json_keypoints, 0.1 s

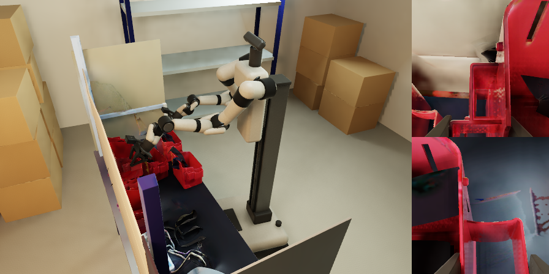R 472 -246 122, 77 14 -62, 17 -98 0, 40. L 679 166 227, 75 18 -64, 23 -97 0, 31. Base. Camera 627 1319 1124, -21 -80 -56, -97 26 0
{"right": {"points": [379.2, -262.7, 196.0, 466.9, -217.1, 121.7, 477.2, -275.8, 121.8]}, "left": {"points": [589.4, 144.6, 303.3, 685.4, 141.1, 226.9, 673.5, 190.9, 226.8]}, "base": [0.0, 0.0, 0.000]}

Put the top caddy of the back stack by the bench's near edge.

{"right": {"points": [380.1, -262.9, 193.9, 466.5, -205.3, 120.6, 480.8, -288.1, 120.6]}, "left": {"points": [588.1, 149.1, 303.1, 687.3, 135.7, 226.2, 668.0, 211.3, 227.8]}}
